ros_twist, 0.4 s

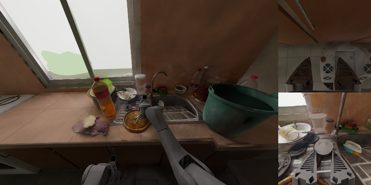R 653 6 18, 82 -2 -58, -4 -100 -2, 65. L 198 228 -303, 17 0 -98, 0 -100 0, 119. Base. Camera 50 28 556, 84 4 -55, 2 -100 -3

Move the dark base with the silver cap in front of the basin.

right_twist: {linear: {x: 0.034, y: 0.002, z: 0.001}, angular: {x: 0.00, y: 0.01, z: 0.01}}
right_gripper: {position: 0.066}
left_twist: {linear: {x: 0.000, y: 0.000, z: 0.000}, angular: {x: 0.00, y: 0.00, z: 0.00}}
left_gripper: {position: 0.119}
cmd_vel: {linear: {x: 0.000, y: 0.000}, angular: {z: 0.000}}
